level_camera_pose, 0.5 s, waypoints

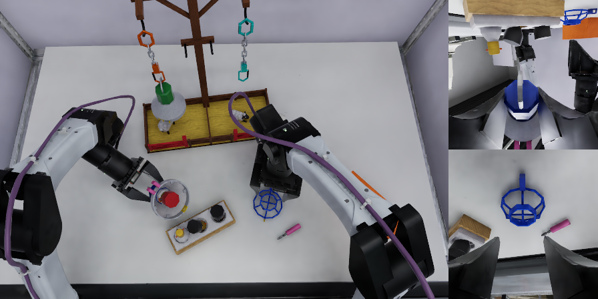R 97 812 216, -1 100 2, 97 1 -24, 59. L -157 774 199, 71 58 -40, 53 -5 85, 36. Camera 899, -2 93 37, 100 2 0
R524703304499600502597501476059 L461693300571558460553495585036

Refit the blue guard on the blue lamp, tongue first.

R524705303500600499597500475060 L461693300571558459553495585000
